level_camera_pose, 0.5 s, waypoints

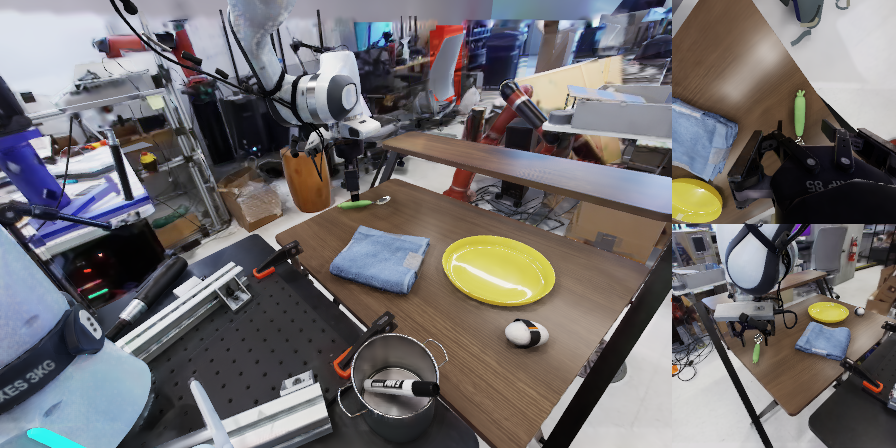R -2 374 734, 0 100 0, 4 0 100, 70. Camera 419, -8 53 84, 99 15 0
R500594434500600500504500600070

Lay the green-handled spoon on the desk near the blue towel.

R500601434500600500504500600070
